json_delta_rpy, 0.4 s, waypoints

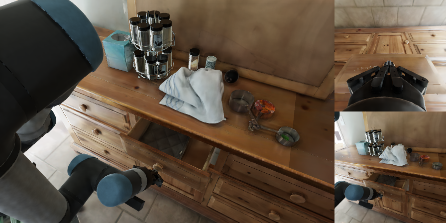R 429 -106 -182, 51 35 -79, -57 82 0, 1. Camera 315 -437 534, 32 61 -73, 89 -46 0

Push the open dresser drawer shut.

{"arm": {"position": {"x": 79.2, "y": 57.4, "z": 3.4}, "rotation": {"roll": 3.8, "pitch": -5.1, "yaw": 0.4}, "grip": 0.00}}
